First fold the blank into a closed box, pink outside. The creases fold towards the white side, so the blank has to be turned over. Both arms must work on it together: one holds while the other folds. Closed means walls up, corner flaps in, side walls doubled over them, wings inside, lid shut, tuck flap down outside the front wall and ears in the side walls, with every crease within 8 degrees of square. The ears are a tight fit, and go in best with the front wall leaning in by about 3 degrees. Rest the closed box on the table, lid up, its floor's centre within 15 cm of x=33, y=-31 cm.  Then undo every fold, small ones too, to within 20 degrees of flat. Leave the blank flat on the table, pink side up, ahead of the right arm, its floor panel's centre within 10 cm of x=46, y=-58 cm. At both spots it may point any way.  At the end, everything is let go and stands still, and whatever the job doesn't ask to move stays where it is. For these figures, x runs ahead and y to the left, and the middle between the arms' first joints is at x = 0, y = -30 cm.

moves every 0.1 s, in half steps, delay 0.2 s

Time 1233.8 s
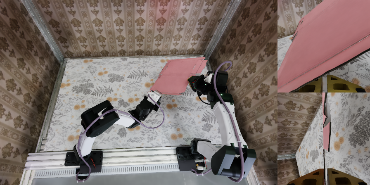C560 R567676369461551577547583469001 L532703366558514580581502441000

R504516491506494505499
R503516492506494505499
R503516492506494505499
R503514492506494505499
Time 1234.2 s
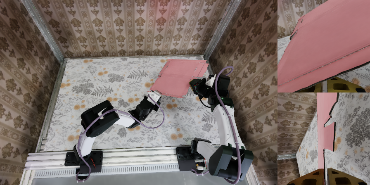C560 R570681367460549578545584471001 L532703366558514580581502441000

R504516491506496505499
R504514491506496505499
R501506496505496504499
R500504497505494504499
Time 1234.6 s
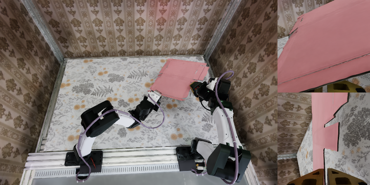C560 R572685366459546578543586472001 L532703366558514580581502441000

R497506498504494501499
R498512496
R498516496
R498514496
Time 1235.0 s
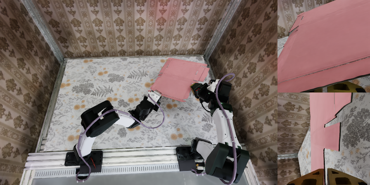C560 R573686366458545579542587473001 L532703366558514580581502441000

R498516496
R498512496
R497508498
R496502499
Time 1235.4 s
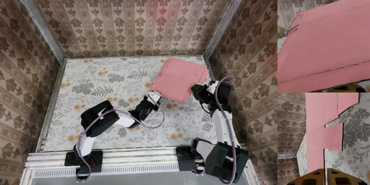C560 R574688365458545579543587474001 L532703366558514580581502441000

R496502499
R494504498
R494504498
R496504499
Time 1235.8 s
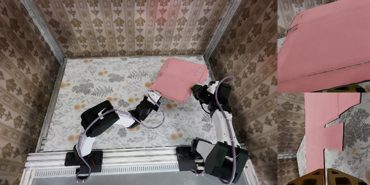C560 R574689365458544579543587475001 L532703366558514580581502441000

R496504499
R496504499
R497506500
R498506499
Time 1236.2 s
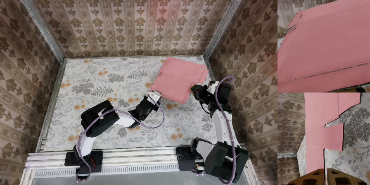C560 R573688365457544579543587475001 L532703366558514580581502441000

R498504499
hold
hold
R497516500 L499512502
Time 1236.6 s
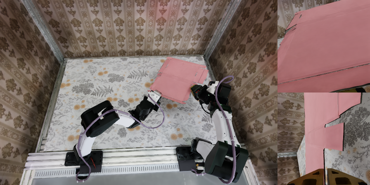C560 R573689365456544579543587475001 L532703366558514580581502441000

R496528502 L496524502498500503500
R495540504 L495534504495500504500
R495538506 L494542505494500505500
R494532511502502497499 L494552505492500507500
R495528514504502495499 L494560505491500506500
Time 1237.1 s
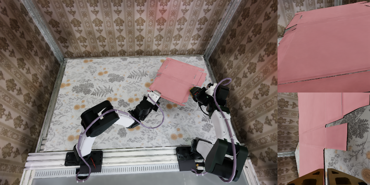C560 R573696364456546577542587473001 L531704366558515580581503441000

R498528516504504495499 L495568504490502507500
R501530516504506495499 L496576502488502509500
R502532514504506495499 L496578502488502509500
R502532514504508495499 L496576502488502509500
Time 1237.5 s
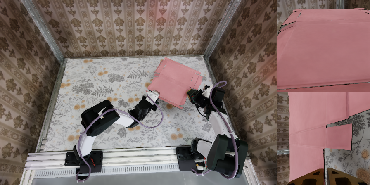C560 R571701364454546576543586473001 L529706367557516581581503442000

R504530515505508496499 L496576502487502508500
R502530517505508496499 L494576501487502508500
R504530518505508496499 L494576501487502508500
R503528520505508496499 L494578501488502509500
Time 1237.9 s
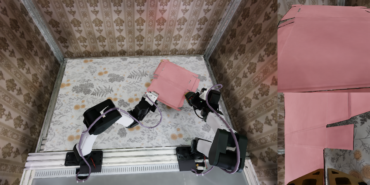C560 R570709364455548575544585473001 L528712368557521580581503442000

R508518516505508496499 L498570499490502507500
R513510512505508496499 L504562495490502507500
R517504510505508496499 L508554493489500504500
R520506507504508495499 L512550491489500504500
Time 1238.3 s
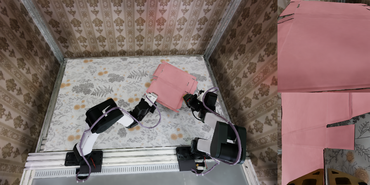C560 R569714365455548575545585473001 L527718368556525579581503441000

R519510504501506496499 L514554491491500506500
R520512503501506496499 L514556491490502507500
R522514501502506494499 L517554490490500507500
R520514500502504494499 L520552490490502507500
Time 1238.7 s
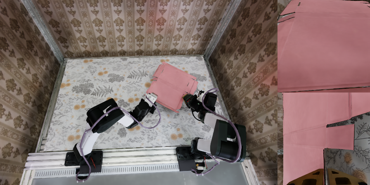C560 R570716365456548576545585472001 L527720368556527579581503442000

R520512500502504494499 L524550488490502507500
R519510502504502495499 L524554488488500509500
R517510500 L524554488488500509500
R516512499502502497499 L521556488490500510500
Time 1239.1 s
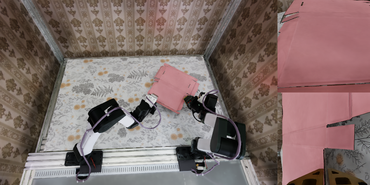C560 R572718364458549576546584471001 L528722368556528578581502441000

R513510500 L520556490490498510500
R513510500504500495499 L517556490490498510500
R512506501 L516550492490498510500
R512506501 L514550491490498510500
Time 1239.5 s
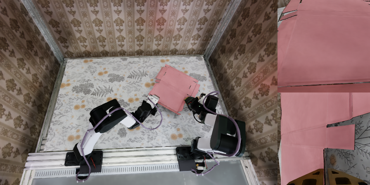C560 R574721363458550576547583471001 L530724367556530577580501440000

R513506500502500497499 L516550492491498508500
R510506500 L513550492491498508500
R511508498 L514552491493498510500
R510510497501502496499 L514552491492496511500
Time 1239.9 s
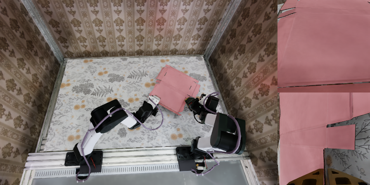C560 R575722363459550576548583471001 L532726366557532576580501440000

R510508497 L513550492493496510500
R507504500 L510546493493496510500
R508502503 L508542496494498508500
R508502503 L507540498494498508500
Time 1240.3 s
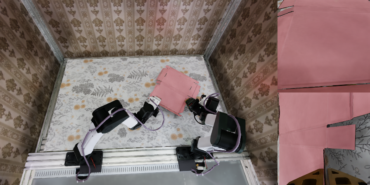C560 R575723362459551576548583471001 L532727365556533576580501440000

R508500503 L508540496494498508500
R508500503 L508540496494498508500
R506502502 L505536496495498506500
R506502502 L501524496496498505500
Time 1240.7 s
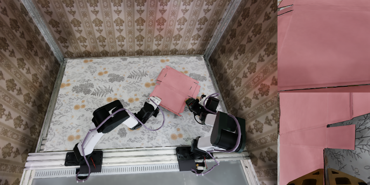C560 R575724363459551576549583471001 L533728365556534576580502440000

R506502502 L500510497
R504500501
R504500501
hold
